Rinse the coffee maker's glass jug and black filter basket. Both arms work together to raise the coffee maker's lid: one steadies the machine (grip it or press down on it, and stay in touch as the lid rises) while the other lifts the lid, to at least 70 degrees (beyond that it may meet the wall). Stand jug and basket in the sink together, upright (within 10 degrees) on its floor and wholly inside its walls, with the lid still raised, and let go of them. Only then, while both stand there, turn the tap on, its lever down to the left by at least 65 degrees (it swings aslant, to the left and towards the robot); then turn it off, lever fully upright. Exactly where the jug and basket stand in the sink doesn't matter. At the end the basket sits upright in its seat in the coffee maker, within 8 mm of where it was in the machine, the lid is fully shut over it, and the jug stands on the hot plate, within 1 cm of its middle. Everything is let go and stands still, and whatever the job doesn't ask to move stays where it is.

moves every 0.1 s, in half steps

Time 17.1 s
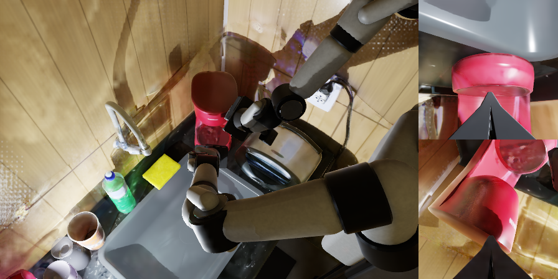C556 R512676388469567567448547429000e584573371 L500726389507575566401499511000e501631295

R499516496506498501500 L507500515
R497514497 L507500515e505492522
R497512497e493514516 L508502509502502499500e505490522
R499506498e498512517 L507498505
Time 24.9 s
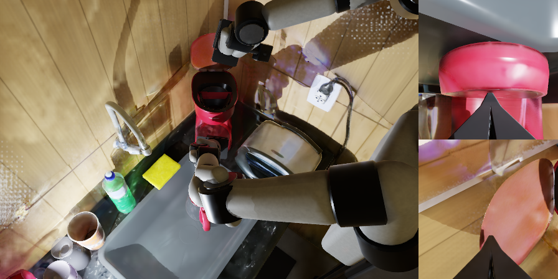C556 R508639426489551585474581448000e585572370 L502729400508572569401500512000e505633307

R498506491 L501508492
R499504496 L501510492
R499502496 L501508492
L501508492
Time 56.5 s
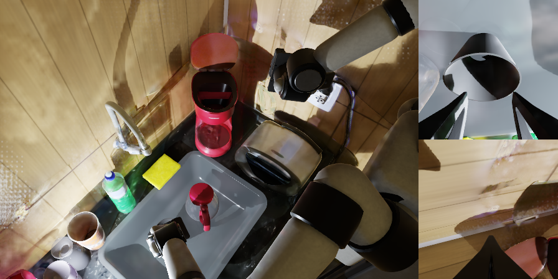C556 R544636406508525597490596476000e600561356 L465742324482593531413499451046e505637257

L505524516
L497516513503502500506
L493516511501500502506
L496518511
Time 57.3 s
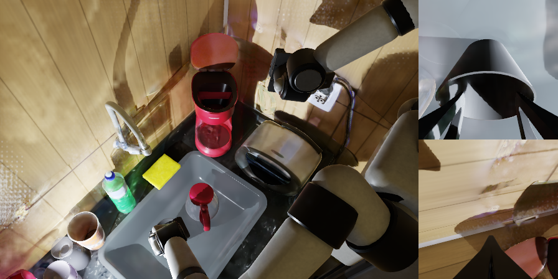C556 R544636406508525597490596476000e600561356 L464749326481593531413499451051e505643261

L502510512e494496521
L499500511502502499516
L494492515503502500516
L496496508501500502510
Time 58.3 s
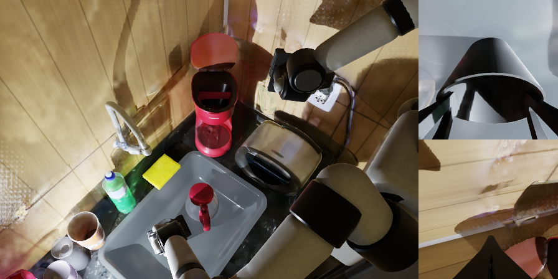C556 R544636406508525597490596476000e600561356 L464750327482593532413499451069e504643263

L500500500500500500515
L500500500500502500514
L502500499500502500514
L502500499500500497514
L500500500500500500514
L503502500500500500514
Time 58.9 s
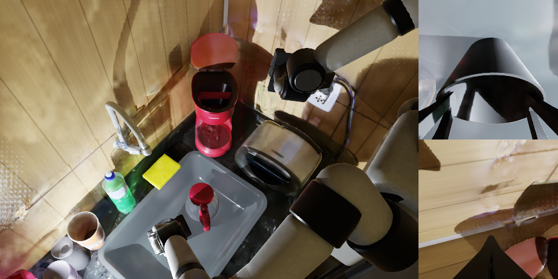C556 R544636406508525597490596476000e600561356 L464750327482593532412500452070e504642262

L500500500500500500514
L499500498500500500514
L499500498500500500514
L500500500500500500514
L502468499500500500514
L502436499500500500514
L503402500498500501514
L504388499498498504514
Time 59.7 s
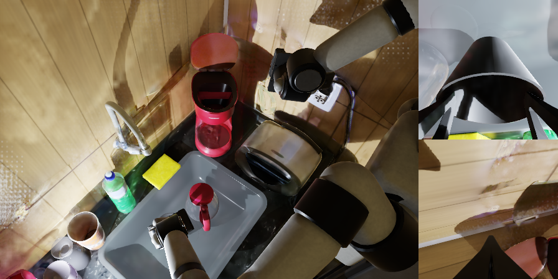C556 R544636406508525597490596476000e600561356 L467740328483593532412501452070e504635259

L521388514500500503514
L542402520498500501514
L552410529498500501514
L553408537498500501514e510460481
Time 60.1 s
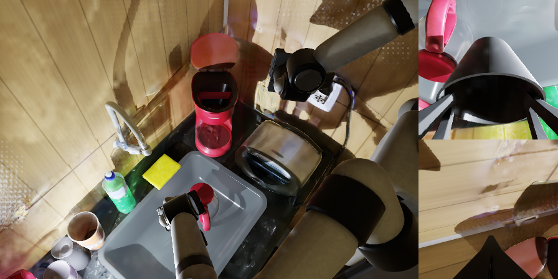C556 R544636406508525597490596476000e600561356 L477717335483593532412501452070e505621255

L545406543500500503514e505470488
L541410547500500503514
L544416547498500501514
L540410555500500503514
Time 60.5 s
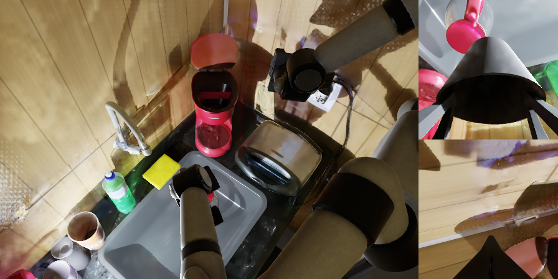C556 R544636406508525597490596476000e600561356 L486700344482593532413500451070e506615255

L542408564501502502514
L540408565501502502514
L534406570501502502514
L534406573501502502514e483494545
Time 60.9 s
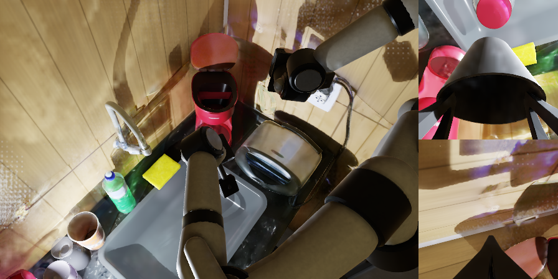C556 R544636406508525597490596476000e600561356 L495681357483593532413500451070e504611261

L525408575501502502514e481496552
L525416572501502502514
L524420576500502503514
L523414582500502503514
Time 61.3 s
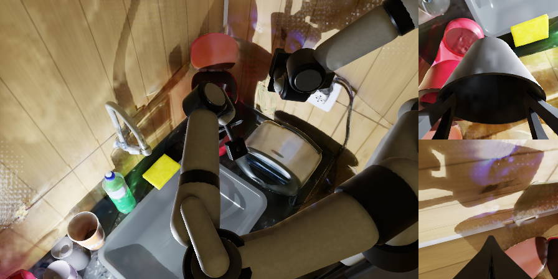C556 R544636406508525597490596476000e600561356 L499664372482593532413500451070e501608273

L518436579501502502514
L513456572501502502514e493506570
L509472568500502500514e494514572
L508484545499502498514
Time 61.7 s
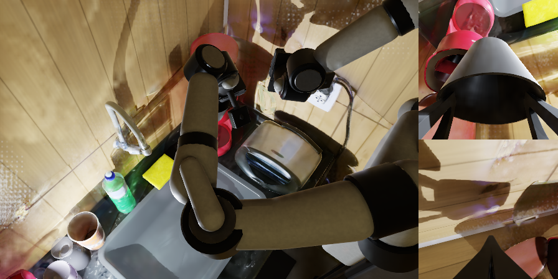C556 R544636406508525597490596476000e600561356 L500656386482593533413500451070e500608287

L510496546499502498514
L503496557500502500514
L504500561500502500514
L505496550501502502514
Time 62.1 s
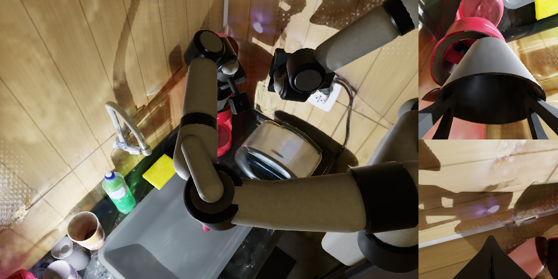C556 R544636406508525597490596476000e600561356 L501657396483593532413501452070e500609298

L502494527500500503514
L501496523500500503514
L497498525501500502514
L500498526500502500514
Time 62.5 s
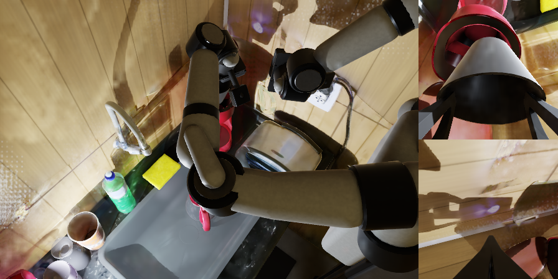C556 R544636406508525597490596476000e600561356 L501656402482593532413500451070e501610303

L501498520500502500514
L498500517500500500514e502512519
L500498516501500502514
L500502516500500500514
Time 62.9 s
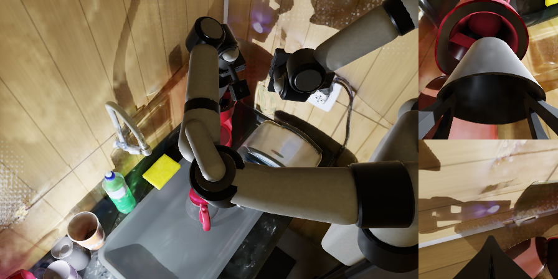C556 R544636406508525597490596476000e600561356 L502655405482593533412500452070e502611307

L499504514498500501514
L498502510498500501514
L499500506500500500514
L497498503500500500514
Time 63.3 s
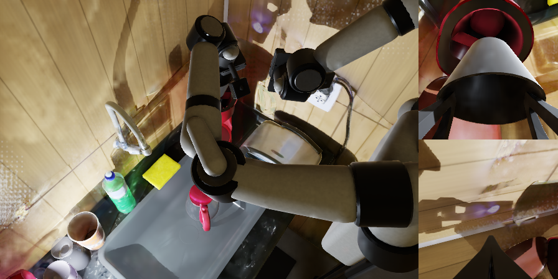C556 R544636406508525597490596476000e600561356 L502656407482593532412500452070e503612309

L496498501500500503514
L497500500500500503514
L500500500500500500514
L500500500500500500514
L499500498500500500514
L499528506497500497514
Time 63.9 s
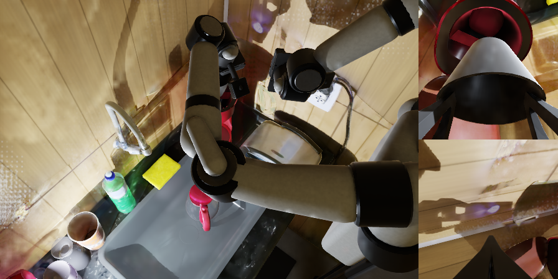C556 R544636406508525597490596476000e600561356 L501656407482593532413500451070e503612309

L500558510493500495514
L504554507495500494514
L507556505498502494514
L505558506499502496514
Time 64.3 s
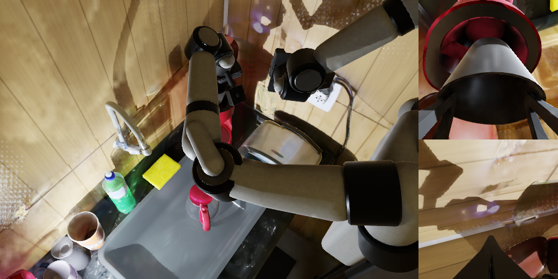C556 R544636406508525597490596476000e600561356 L500667409483594530413500451070e503618312

L509562505497502497514
L506538501497502497514e499536506
L504530502500500497514e500532503
L501530502500500497514
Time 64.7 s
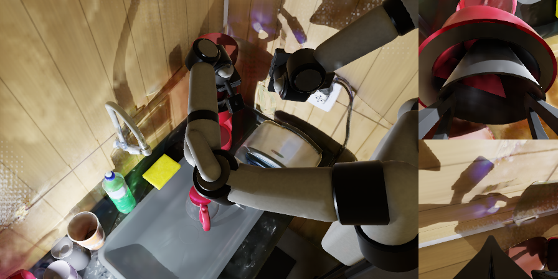C556 R544636406508525597490596476000e600561356 L501674409484595528412500452070e503624313

L504532502500500497514
L507526502500500497514
L506522501502500499514
L504516502502500499514
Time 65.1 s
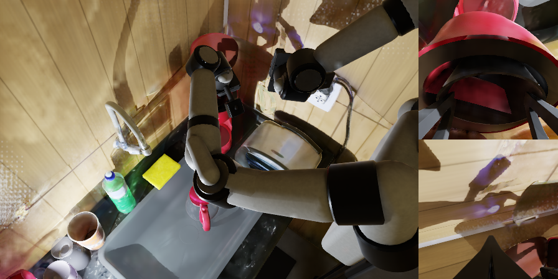C556 R544636406508525597490596476000e600561356 L501680409484595529413500451070e503628312

L504514502502502499514
L501516502502500499514
L504518502500500497514
L506514501500500497514
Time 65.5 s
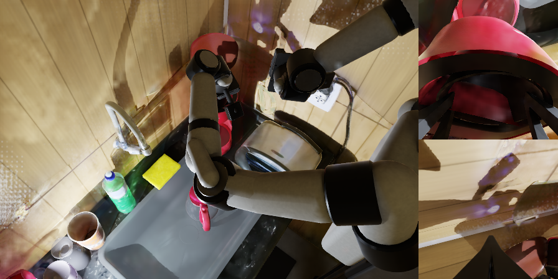C556 R544636406508525597490596476000e600561356 L501682409484594529413500452070e503630312

L507506502500502497514
L503504500500500500514
L504502502500500500514
L503504500500500500514
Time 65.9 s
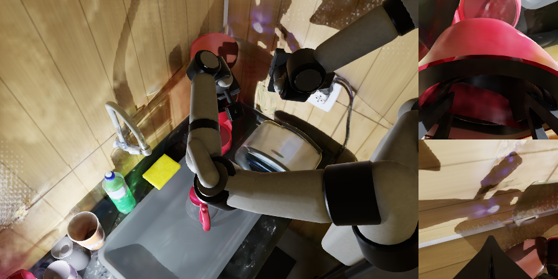C556 R544636406508525597490596476000e600561356 L501683409485595529412501452070e503630312

L501502502502500499514
L501502502502500499514
L503502500500500497496
hold
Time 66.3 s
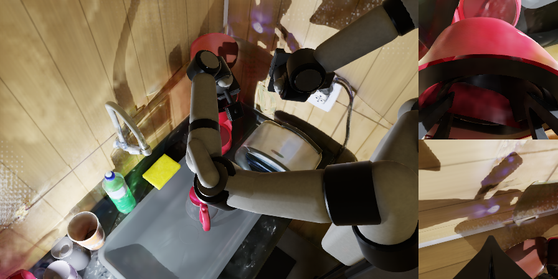C556 R544636406508525597490596476000e600561356 L501683409485594529412501452069e503630312

hold
hold
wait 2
L499476498
L499452498
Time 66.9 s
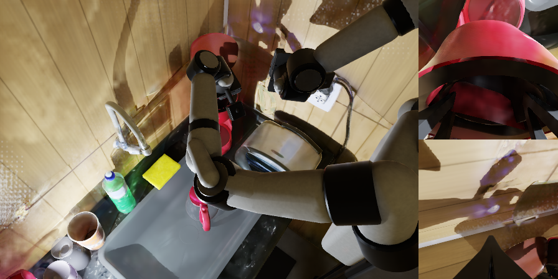C556 R544636406508525597490596476000e600561356 L503681409487595529412503452067e503629312

L497432497
L495430494
L492456494
L492482496
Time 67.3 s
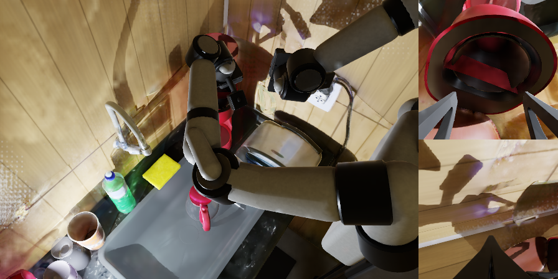C556 R544636406508525597490596476000e600561356 L502671409486595529413502452067e503622312

L496498495
L496500495
L496500495
L497498497
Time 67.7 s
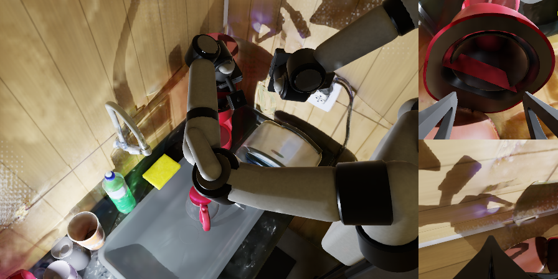C556 R544636406508525597490596476000e600561356 L502671409486595529413502451067e503622312

hold
hold
hold
L500480497508504506489
L500460497515508509489
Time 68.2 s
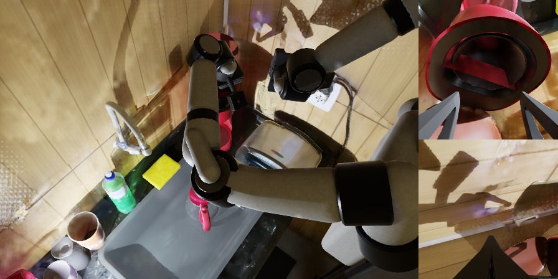C556 R544636406508525597490596476000e600561356 L503668408484593532411501455059e502622310

L497442500522510511477
L492432499526510513482
L495428507529512513478
L497428515530512512488e492522481
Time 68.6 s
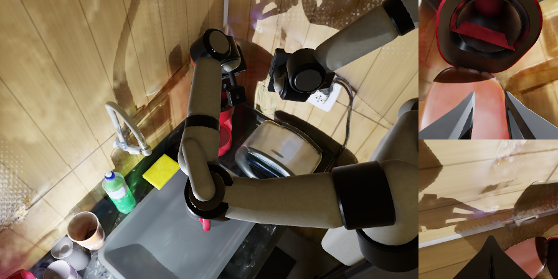C556 R544636406508525597490596476000e600561356 L502653409479584551407500462027e500622304

L499428527529510510485e496530498
L504432533528512508491
L507428541530512509488
L510422541532514507493
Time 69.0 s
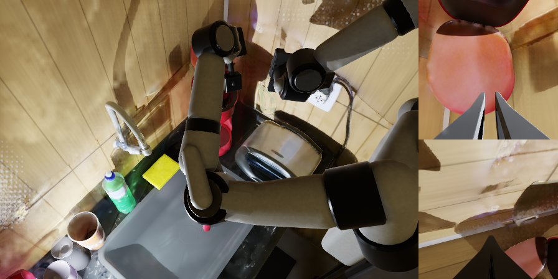C556 R544636406508525597490596476000e600561356 L501640414477571566405499468010e499626304

L509432536526512507490
L507444531522510505494
L508470548513508503500e517514546
L505490566e525502565
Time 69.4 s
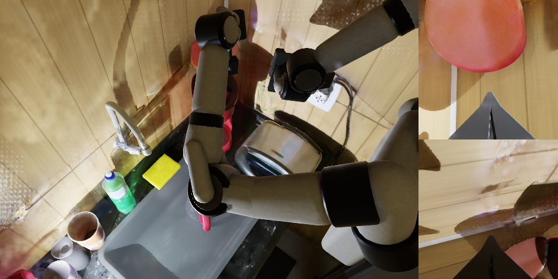C556 R544636406508525597490596476000e600561356 L500629424478559578404499473000e501629310

L507500553
L510510546
L507518553
L506540542
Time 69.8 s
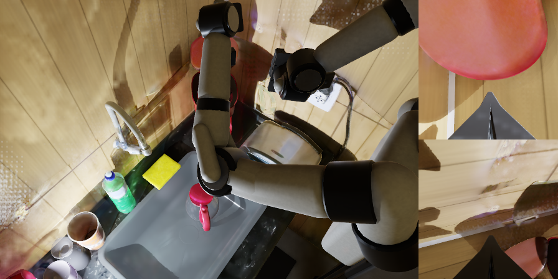C556 R544636406508525597490596476000e600561356 L500632433478559577403498474000e504629318

L509546524
L505538496
L504534476
L502532449
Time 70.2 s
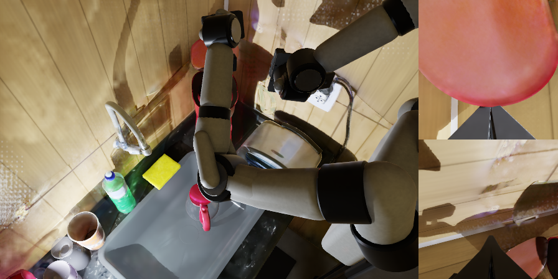C556 R544636406508525597490596476000e600561356 L501636433478557579403499475000e504633317

L504530432
L498524453
L495528455493498498500
L497532443490498498500
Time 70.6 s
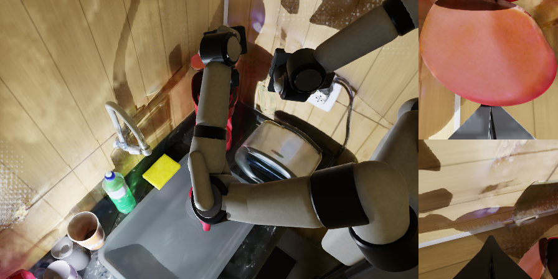C556 R544636406508525597490596476000e600561356 L503640423479559578403499475000e502638309

L499532442490500498500
L491536448492498496500e493522459
L497542446490498498500e496524457
L499546452490498498500
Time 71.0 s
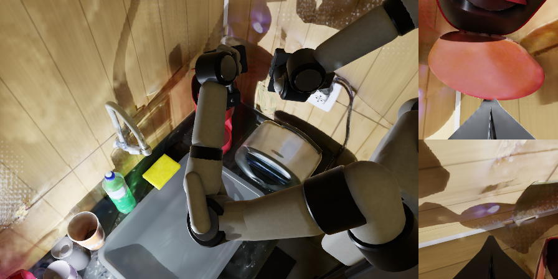C556 R544636406508525597490596476000e600561356 L503648410480565573403499475000e500642299

L496550457490498498500
L499558457489500496500
L500554462489500496500
L500558469489500496500
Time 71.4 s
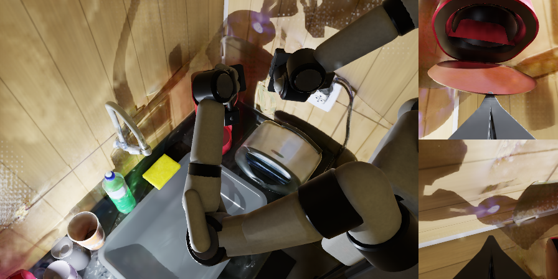C556 R544636406508525597490596476000e600561356 L502658402481570568403499474000e500645292

L503558475492500496500
L502560480492500496500
L503554485492500496500
L502530493
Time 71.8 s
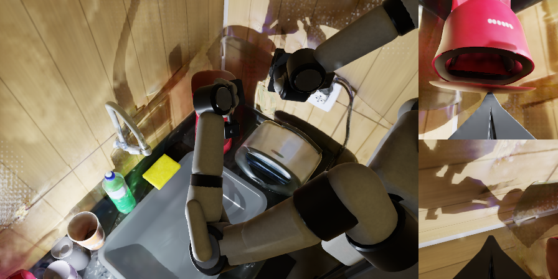C556 R544636406508525597490596476000e600561356 L503668398482574565403500474000e501649289

L502526496496500498500
L500528497
L502530496496502498500
L503524497
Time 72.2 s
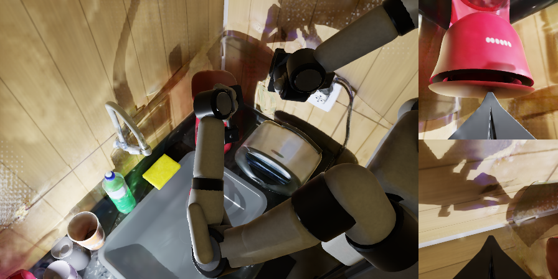C556 R544636406508525597490596476000e600561356 L503672397482576563403499474000e502651288

L503516500
L503514500e499496498
L504512502e499494498
L498510501
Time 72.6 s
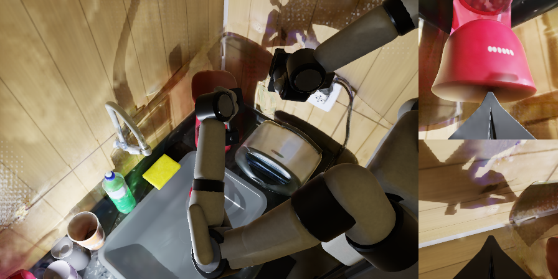C556 R544636406508525597490596476000e600561356 L503674397483576563403499475000e502651288

L498512501499498498500
L498514501
L498518501
L500522500
L500522500
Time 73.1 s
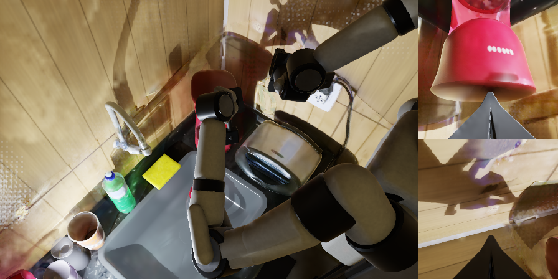C556 R544636406508525596490596476000e600561356 L503674398482575563403498475000e502651288

L502522499
L502524499
L502524499
L503524497
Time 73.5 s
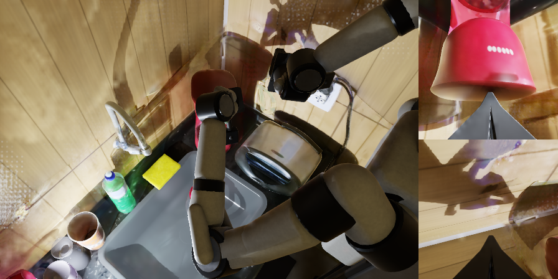C556 R544636406508525596490596476000e600561356 L503674398482575563403498475000e502652288

L503524497496500495500
L502524496496500495500
L500524497496498495500
L500522497
